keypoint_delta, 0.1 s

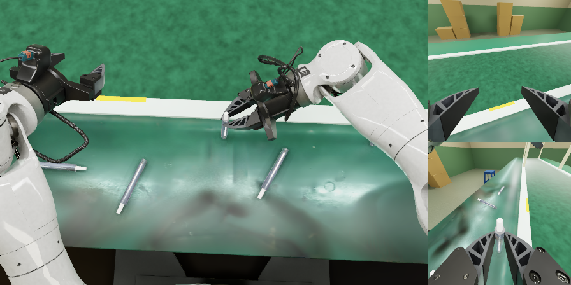R 31 785 316, -83 53 -19, -22 0 98, 14. L -252 663 383, 27 57 77, 95 -3 -31, 90. Camera 889, 0 95 32, 100 0 0

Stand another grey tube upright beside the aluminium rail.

R500502500499500505501499496
